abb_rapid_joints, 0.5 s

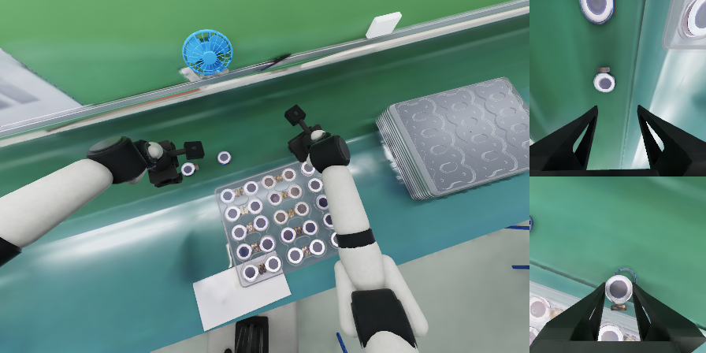R joints -27 10 -14 -75 -20 57 -50, 610 -158 15, 36 29 -89, 61 -79 -2, 41. L joints -68 27 -81 -65 21 42 -51, 509 203 47, 0 1 -100, -94 -33 0, 61. Camera 348 -59 589, 26 0 -97, 0 -100 0
T_ROB_R: MoveAbsJ [-26.7,10.5,-13.7,-75.5,-19.5,56.8,-49.6], vmax, fine, tool0;
T_ROB_R: g_MoveTo 41.1;
T_ROB_L: MoveAbsJ [-68.0,27.3,-80.5,-64.5,20.5,42.0,-51.4], vmax, fine, tool0;
T_ROB_L: g_MoveTo 60.8;

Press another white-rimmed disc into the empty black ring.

T_ROB_R: MoveAbsJ [-27.1,9.6,-12.8,-73.4,-19.8,55.0,-49.1], vmax, fine, tool0;
T_ROB_R: g_MoveTo 34.8;
T_ROB_L: g_MoveTo 62.0;
